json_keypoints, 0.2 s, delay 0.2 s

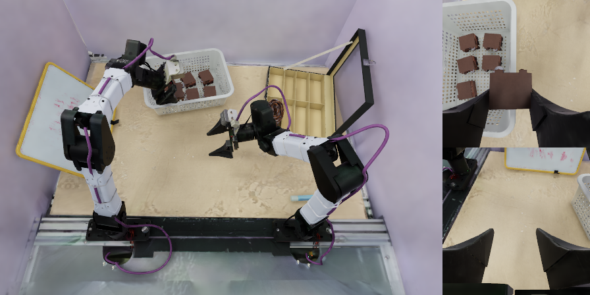R 260 8 152, -10 98 -19, 99 11 6, 70. L 444 141 179, 26 -74 -62, -96 -23 -13, 58. Camera -186 12 975, 46 -4 -89, 0 -100 4
{"right": {"points": [271.6, -109.2, 174.2, 214.9, 2.9, 148.9, 304.4, 13.1, 154.2]}, "left": {"points": [412.6, 230.1, 253.1, 406.4, 131.9, 174.1, 481.6, 150.1, 184.1]}}

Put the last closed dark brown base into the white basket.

{"right": {"points": [263.8, -114.0, 165.8, 202.9, -3.7, 142.0, 292.2, 8.9, 142.6]}, "left": {"points": [507.1, 253.4, 197.7, 519.1, 163.5, 116.9, 555.0, 171.8, 121.6]}}
